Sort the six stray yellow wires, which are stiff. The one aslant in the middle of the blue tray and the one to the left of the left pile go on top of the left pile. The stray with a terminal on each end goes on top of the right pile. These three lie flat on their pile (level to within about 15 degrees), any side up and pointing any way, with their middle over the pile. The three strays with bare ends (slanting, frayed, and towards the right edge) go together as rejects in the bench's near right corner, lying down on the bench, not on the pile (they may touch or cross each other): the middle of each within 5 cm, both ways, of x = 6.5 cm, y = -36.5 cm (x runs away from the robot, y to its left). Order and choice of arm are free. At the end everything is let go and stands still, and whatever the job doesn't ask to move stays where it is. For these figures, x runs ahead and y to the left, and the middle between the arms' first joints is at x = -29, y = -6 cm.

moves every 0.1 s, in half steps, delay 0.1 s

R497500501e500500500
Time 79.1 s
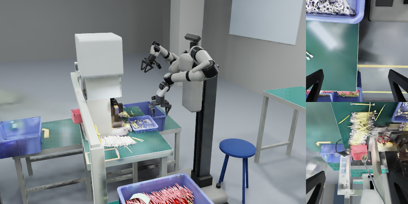C520 R481625768446582480533499406089e548623834 L513675662499600498593501537089e584588631

R492500504496502499500e498502499 L496496500
R485498505493506497500e494504500 L496496500
R476498508491508495500e490504498 L497498501
R466494511487512495500e485504499 L497498501
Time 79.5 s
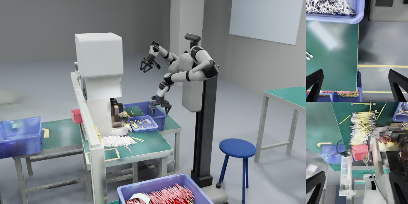C520 R479625769447582480531497405089e547623834 L513675662499600498593501537089e584588631

R458492514485514494500e484506498 L497498501
R456494515484516492500e482508497
R449496517482518491500e478508496
R444500519480518490500e476508495
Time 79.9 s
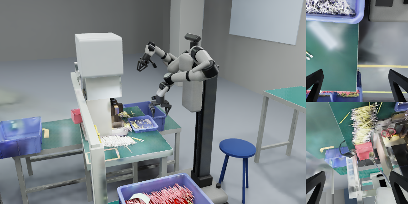C520 R470625772449583477520486403089e544624833 L513675662499600498593501537089e584588631

R439504520478520490500e474508495
R435506518479522488500e471508493
R436512517480520486500e467506492
R435516514480520486500e466504489
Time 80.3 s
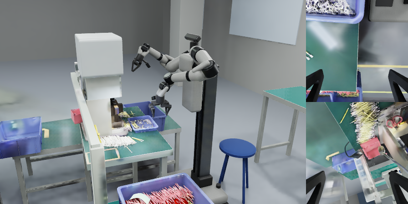C520 R457628776453585474504472404089e538625832 L513675662499600498593501537089e584588631

R434522511480522484500e466504489
R436530506481520482500e462504488
R438534500484518481500e461502485
R443538493486518482500e461500483
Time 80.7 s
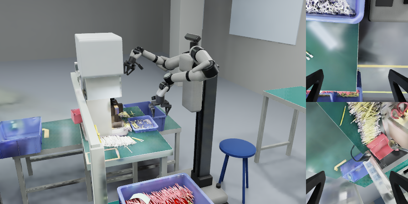C520 R446634779460587471487463408089e532626830 L513675662499600498593501537089e584588631

R445542488488518481500e461498483
R451548482491516479500e460496481
R457554477494514481500e461494479
R463552473496512482500e463492480
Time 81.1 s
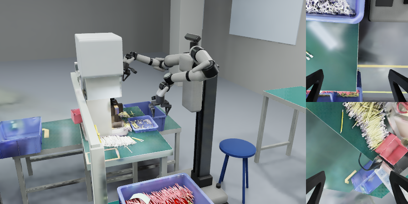C520 R434648777472591470467461414089e523625827 L513675662499600498593501537089e584588631

R470554472499510480500e464488478
R477556470503510482500e465486478
R482554468506508485500e467486479
R489552468509506486500e470484478
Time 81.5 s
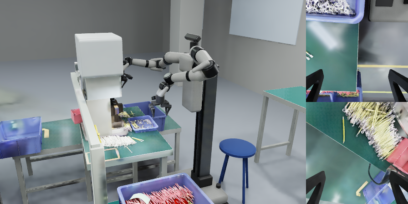C520 R430662772484595474455470416089e516623822 L513675662499600498593501537089e584588631

R493550472511504487500e472484479
R497546475511502489500e474482479
R499544480512502492500e477482481
R502540484514502492500e481482482
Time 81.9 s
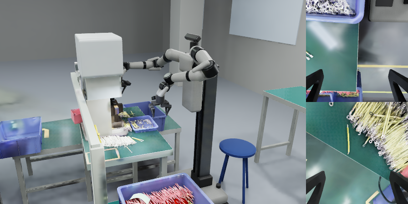C520 R430674768494599484450483415089e511620818 L513675662499600498593501537089e584588631

R503534486513502494500e483484483
R504528491512500496500e484484485
R503524493511500498500e488484487
R503520493511500500500e490488488
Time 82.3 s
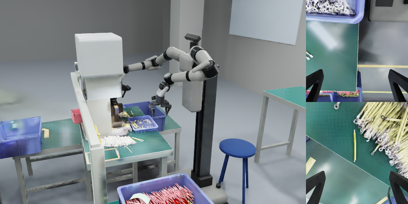C520 R432683768499600495448495415089e508617815 L513675662499600498593501537089e584588631

R502514494509500499500e491490490
R501508496e493492491
R499504497502500501500e496496494
R498502495e497500497
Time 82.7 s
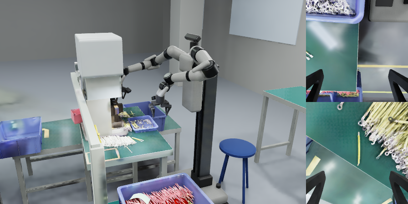C520 R433686768500600501448501414089e506615814 L513675662499600498593501537089e584588631

R500500496
R500502494
R502502494
R502502494
R500500494
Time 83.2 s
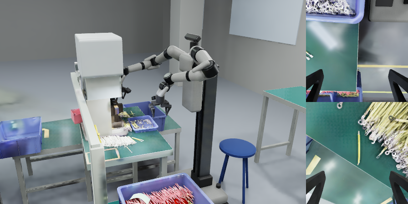C520 R432686768500600501448501415089e506615814 L513675662499600498593501537089e584588631

hold
hold
hold
hold
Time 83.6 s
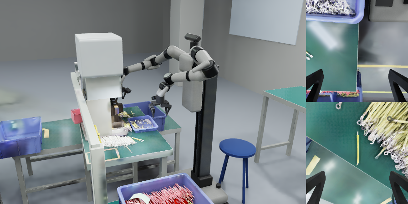C520 R432686767500600501448501415089e506615813 L513675662499600498593501537089e584588631

R498512499500498500460
R496522499500498500460
R498542499501498498460
R498556499501498498471
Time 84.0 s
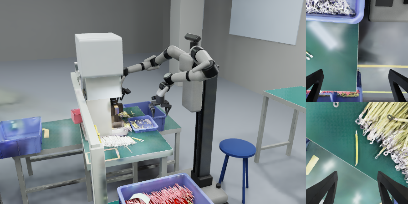C520 R431688767499600501449501414047e506616812 L513675662499600498593501537089e584588631

R501556498499500497487
R505550498
R503532499
R502520501
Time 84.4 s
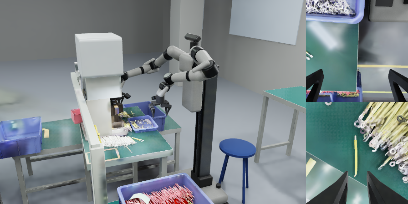C520 R431697767500600501449501414026e505621809 L513675662499600498593501537089e584588631

R501510503
R501506503
R501504503
hold
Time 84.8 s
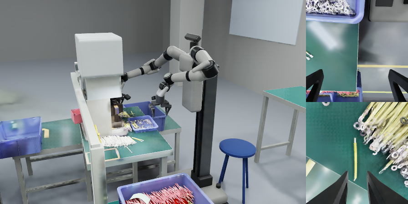C520 R431699767500600501449501414026e505622808 L513675662499600498593501537089e584588631

hold
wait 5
R501504503
R501508503
R501510503
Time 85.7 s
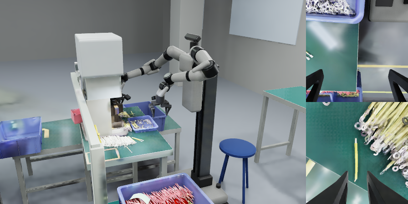C520 R431700767500600501449501414026e505623808 L513675662499600498593501537089e584588631

R502510501
R501510503
R501508503
R501510503
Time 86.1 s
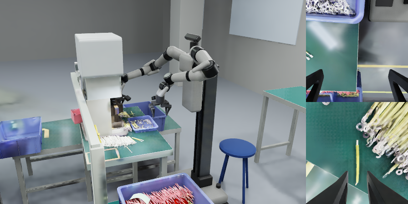C520 R431702768500600501449501414026e505623808 L513675662499600498593501537089e584588631

R500510500
R501510498
R501510498
R500510500
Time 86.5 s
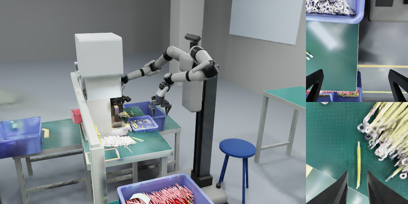C520 R432704768500600501449501414026e505624807 L513675662499600498593501537089e584588631

R500510500
R500512500
R501508498
R501508498
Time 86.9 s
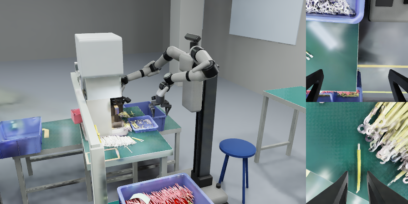C520 R432706768500600501449501414026e505625806 L513675662499600498593501537089e584588631

R500508500
R500512500
R500500500
R500500500
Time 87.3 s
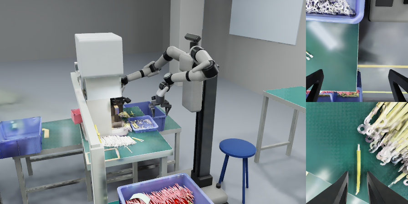C520 R431707768500600501450501414025e505626806 L513675662499600498593501537089e584588631

hold
hold
hold
R502502501500500500474
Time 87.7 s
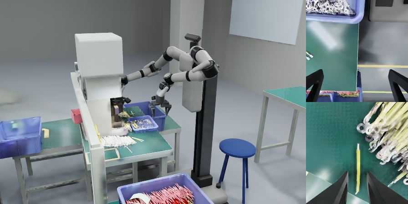C520 R431707768500600501449501414025e505626806 L513675662499600498593501537089e584588631

R500502500500500500474
R500502500500500500488
hold
hold
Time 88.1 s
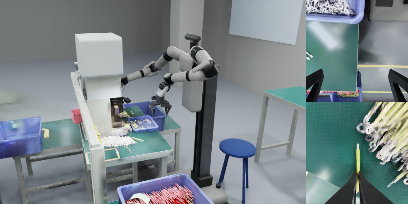C520 R431707768500600501449501414003e505626806 L513675662499600498593501537089e584588631

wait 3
R504484501
R506468502
R543460510502482501497
R579464523502466501497
R601486532503458499497
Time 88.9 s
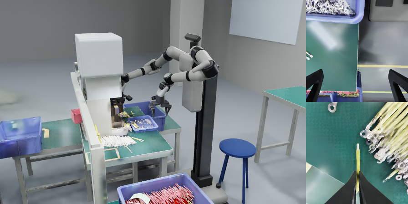C520 R436701767499600499456499410003e507621811 L513675662499600498593501537089e584588631

R605504539505458498497
R586522532504468500497
R562528521503480499497
R534530513503490499497
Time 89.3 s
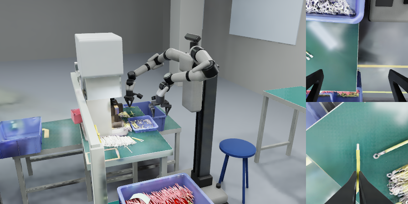C520 R453702772499600500480500402003e514613822 L513675662499600498593501537089e584588631

R518526503
R505512498
R504502495
hold
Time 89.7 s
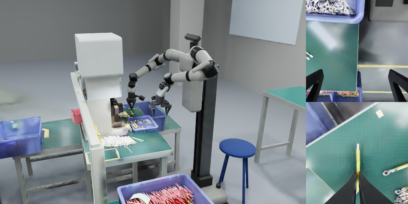C520 R456706774499600501482501402003e515614823 L513675662499600498593501537089e584588631

hold
hold
R501498498500500500521
R500498500500500500521
R501484498500498500517
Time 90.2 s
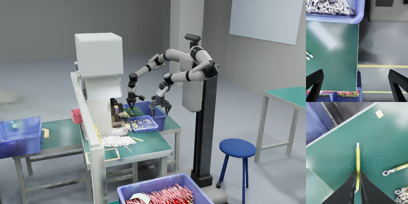C520 R456706774499600501482501402014e515614823 L513675662499600498593501537089e584588631

R501472496
R501460468500482500500
R496454443502466501500
R493468412499454502500
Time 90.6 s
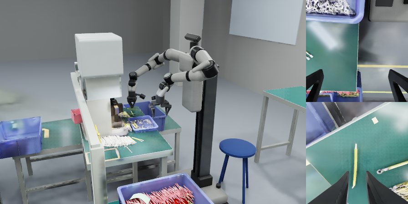C520 R458701770500600502491502400023e514613822 L513675662499600498593501537089e584588631

R492486401499448502500
R494498408500454500500
R497500411498462499500
R492504431499478502500
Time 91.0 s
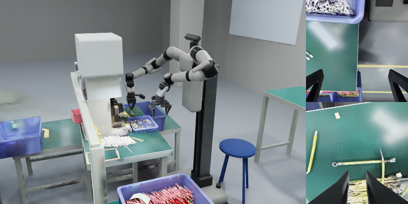C520 R458699752501600501524501403023e508621812 L513675662499600498593501537089e584588631

R492514448501488503500
R499520474502494501500
R498520493
R498510499
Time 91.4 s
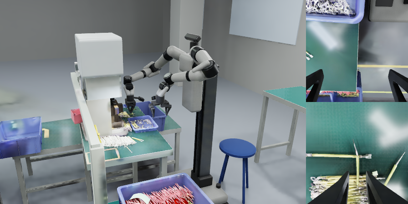C520 R457702743500600501532501405023e504626805 L513675662499600498593501537089e584588631

R499506504
hold
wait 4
R500504500
R501508498
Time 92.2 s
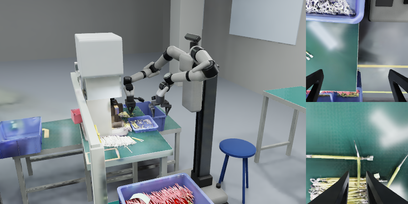C520 R457703744500600502532502405023e504627804 L513675662499600498593501537089e584588631

R501512496
R501508498
R499506497
R498508499
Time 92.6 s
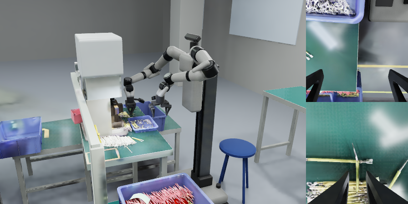C520 R457705743500600502532502405023e505628803 L513675662499600498593501537089e584588631

R499512497
R501508498
R501506498
R500506500
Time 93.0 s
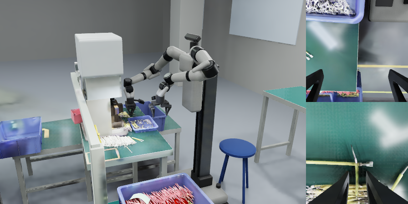C520 R457706743500600502532502405023e505629803 L513675662499600498593501537089e584588631

R500508500
R499508502
R500500500
R500500500
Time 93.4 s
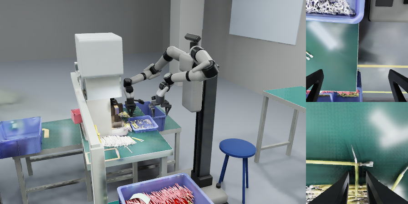C520 R457707743499600501533501406023e505630802 L513675662499600498593501537089e584588631

hold
hold
hold
R499500502500500500477
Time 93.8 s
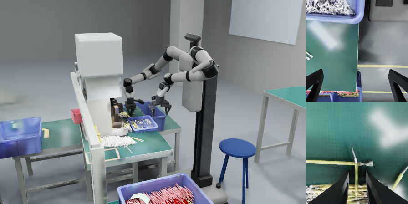C520 R456707743500600501533501406023e505630802 L513675662499600498593501537089e584588631

R498500499500500500477
R500500500500500500489
hold
hold
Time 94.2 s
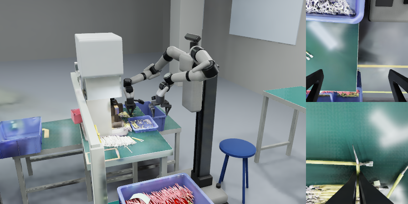C520 R456707743500600501533501406003e505629803 L513675662499600498593501537089e584588631

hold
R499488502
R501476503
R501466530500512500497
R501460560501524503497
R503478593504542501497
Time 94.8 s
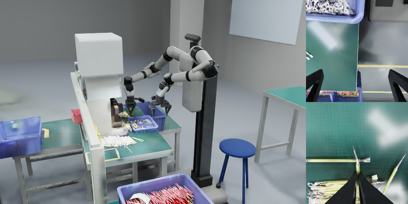C520 R457702745500600499527499404002e506626807 L513675662499600498593501537089e584588631

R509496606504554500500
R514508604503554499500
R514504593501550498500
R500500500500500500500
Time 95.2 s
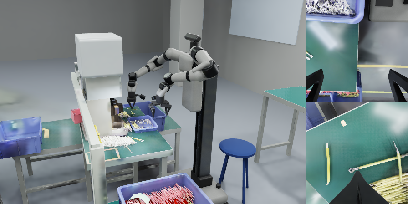C520 R458700763500600501491501400000e513616820 L513675662499600498593501537089e584588631

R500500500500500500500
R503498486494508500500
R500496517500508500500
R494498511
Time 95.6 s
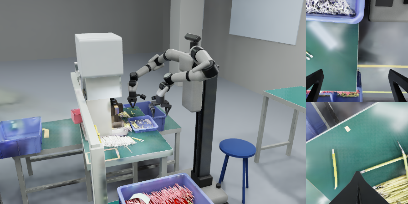C520 R459700764500600500486500401000e514615822 L513675662499600498593501537089e584588631

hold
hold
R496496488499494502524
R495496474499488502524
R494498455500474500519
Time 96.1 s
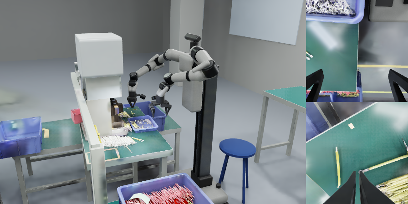C520 R459701764500600501488501401013e514615821 L513675662499600498593501537089e584588631

R491496443502462501500
R490498436499462502500
R490498436499464502500
R494506447502472501500
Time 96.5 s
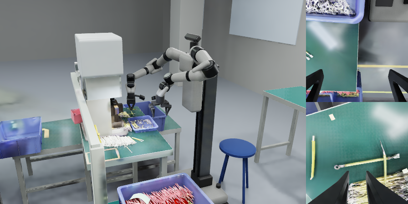C520 R457700754499600501511501401023e510622814 L513675662499600498593501537089e584588631

R496506449499480502500
R497504463499490502500
R500504478
R501502492
